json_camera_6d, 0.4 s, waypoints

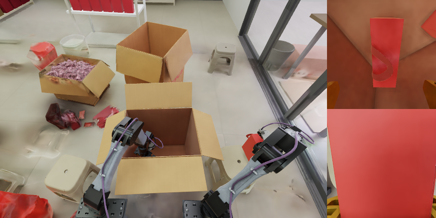R 556 236 894, -1 45 90, 99 -9 5, 57. L -127 343 1112, 0 63 78, 85 41 -33, 93. Camera 815, -1 -64 -77
{"right": {"position": [0.556, 0.236, 0.894], "rotation": [-0.106, -0.890, 0.442, 0.994, -0.093, 0.053], "gripper": 0.057}, "left": {"position": [-0.127, 0.343, 1.112], "rotation": [0.527, -0.663, 0.533, 0.850, 0.407, -0.334], "gripper": 0.093}}

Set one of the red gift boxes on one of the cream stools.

{"right": {"position": [0.548, 0.248, 0.911], "rotation": [-0.111, -0.901, 0.420, 0.993, -0.085, 0.079], "gripper": 0.051}, "left": {"position": [-0.132, 0.365, 1.115], "rotation": [0.542, -0.637, 0.547, 0.840, 0.414, -0.351], "gripper": 0.093}}
